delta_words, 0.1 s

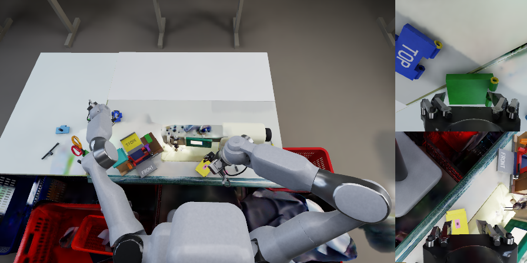R 28 963 285, -33 94 10, -64 -29 71, 45. L -660 1156 662, -49 80 36, -61 -1 -79, 82. Camera 1171, -2 90 44, 100 2 0

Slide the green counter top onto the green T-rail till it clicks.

R tipaway 0 open 1 L left 2 down 1 away 2 tipaway 0 open 1
